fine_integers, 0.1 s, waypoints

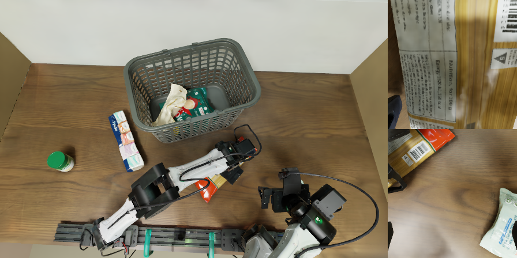R 170 -324 148, 53 7 -85, 11 -99 -1, 104. L 261 -164 20, 9 -8 -99, -70 -72 -1, 104. Camera 70 -45 893, 38 1 -93, 4 -100 0
16985,-32397,14788,-29773,-1589,-8581,10446,26114,-16404,1974,28731,-11682,1786,10434

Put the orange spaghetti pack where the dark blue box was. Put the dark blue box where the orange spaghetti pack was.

16994,-32408,14806,-29828,-1732,-8721,10516,25740,-16233,7367,28517,-11524,2136,10474
